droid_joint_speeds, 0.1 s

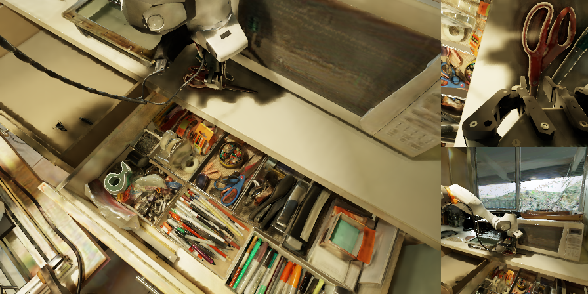R joints -9 28 -15 -101 15 137 30, 648 -255 272, 15 0 -99, 88 45 13, 32. Camera 312 -543 757, 34 29 -89, 64 -77 0

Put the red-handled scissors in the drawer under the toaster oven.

[-0.01, 0.05, 0.02, 0.01, 0.01, 0.04, -0.01, 0.63]
